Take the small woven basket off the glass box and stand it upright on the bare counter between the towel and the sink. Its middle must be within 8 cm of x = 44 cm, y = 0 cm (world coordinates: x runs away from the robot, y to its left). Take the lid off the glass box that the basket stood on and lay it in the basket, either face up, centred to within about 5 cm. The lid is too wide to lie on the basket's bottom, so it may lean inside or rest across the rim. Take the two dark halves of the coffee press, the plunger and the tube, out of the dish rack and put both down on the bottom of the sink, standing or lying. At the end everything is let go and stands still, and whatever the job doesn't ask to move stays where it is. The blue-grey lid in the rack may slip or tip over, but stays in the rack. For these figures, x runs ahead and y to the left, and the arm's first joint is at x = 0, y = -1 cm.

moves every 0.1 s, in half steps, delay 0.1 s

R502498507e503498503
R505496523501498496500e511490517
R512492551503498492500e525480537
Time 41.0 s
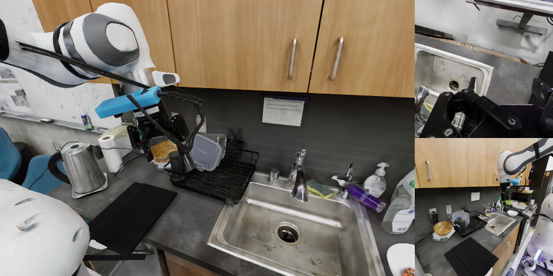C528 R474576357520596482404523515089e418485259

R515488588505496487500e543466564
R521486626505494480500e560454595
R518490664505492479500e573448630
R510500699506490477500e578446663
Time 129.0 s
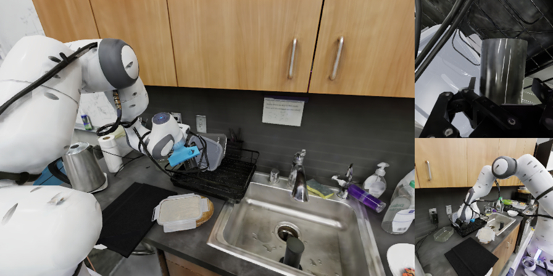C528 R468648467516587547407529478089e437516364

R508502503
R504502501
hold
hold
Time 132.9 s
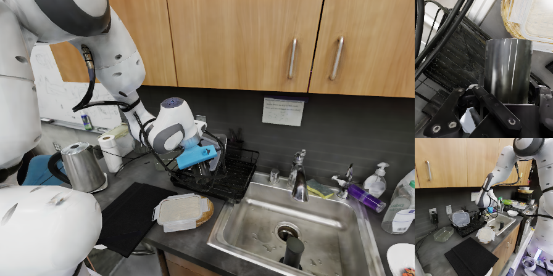C528 R490631419517594528404523482066e441489337

R537474396493496502490
R540478400493494502490
R543482403491494501490
R544486405491494501490
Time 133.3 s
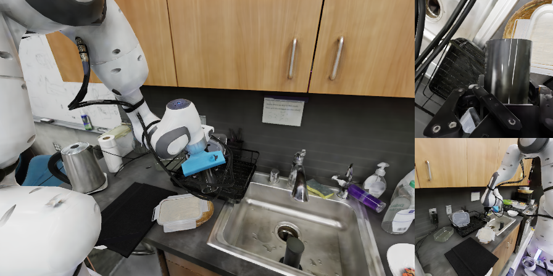C528 R496631405517596523404521482066e443486332

R550494412491496501490
R555500418491496501490
R559506423491496501490
R566514432491496501490
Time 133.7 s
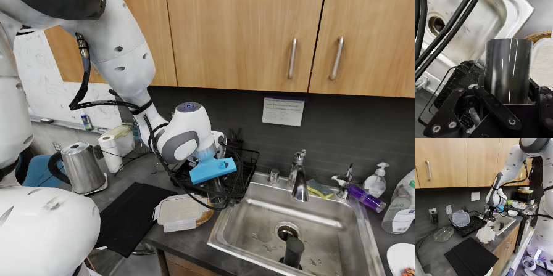C528 R506633392516597517403519483066e446486329

R572522441491496501490
R576530446489496500490
R580542460489496502490
R583550474489496502490
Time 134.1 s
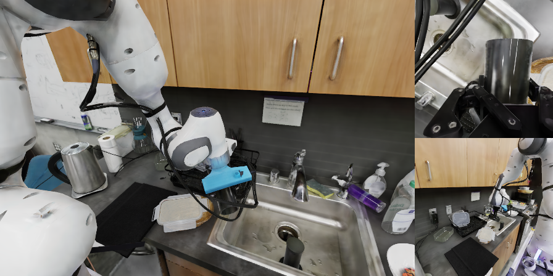C528 R514636383515598512403517483066e450487330

R585554481489496500490
R585562488491496501490
R582568489491498501490
R581572493493498502490
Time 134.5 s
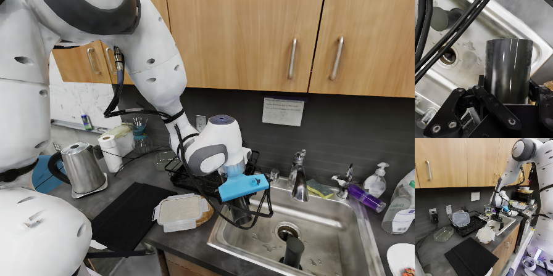C528 R527645378515599505403516483066e458494337

R576578495493498502490
R570584499
R565586502497498501490
R559592506
